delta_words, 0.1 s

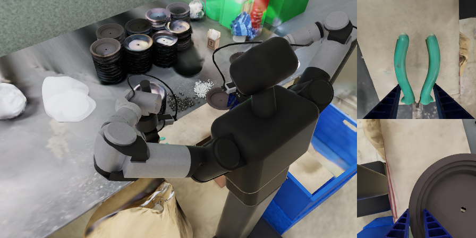R 230 924 819, -42 88 -21, -45 0 89, 20. L -116 932 615, 8 100 4, 47 0 -88, 46. Camera 987, 0 78 63, 100 0 0

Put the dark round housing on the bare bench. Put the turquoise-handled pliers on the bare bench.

R right 4 away 10 cw 3 close 20 L left 12 near 6 ccw 4 close 44
